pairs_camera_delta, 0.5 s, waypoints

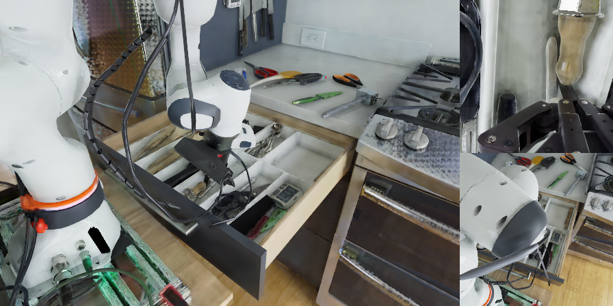R -64 78 846, -22 68 70, -78 -56 29, 3. Camera 412, -2 -82 -57

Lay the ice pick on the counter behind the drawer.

position x=+5 y=+0 z=-2 rotation rx=+0.0 ry=+0.6 rz=-0.1 grip=-3
